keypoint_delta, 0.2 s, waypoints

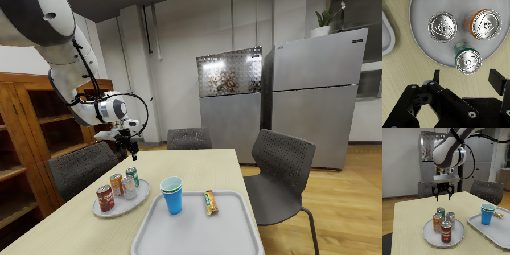R -357 304 685, 4 100 2, -90 3 43, 75. Camera 482, -2 24 97, 99 10 0

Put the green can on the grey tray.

R490505515496503493486499493
